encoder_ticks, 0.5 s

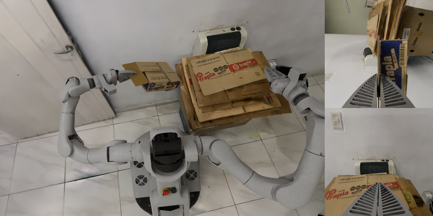R joints -143 -40 136 -114 102 -57 28, 336 -542 1042, 94 5 -35, 6 -100 0, 0. L joints 39 69 -15 -108 -20 -43 -60, 473 148 914, 40 -87 -27, -12 25 -96, 4. Camera -195 30 1735, 46 -3 -89, -8 -100 -1
421,1590,3600,749,3212,1399,2361,0,2488,2838,1879,821,1819,1561,1365,4

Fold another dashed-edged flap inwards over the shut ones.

421,1590,3600,749,3212,1399,2361,0,2542,2836,1835,809,1842,1570,1347,0
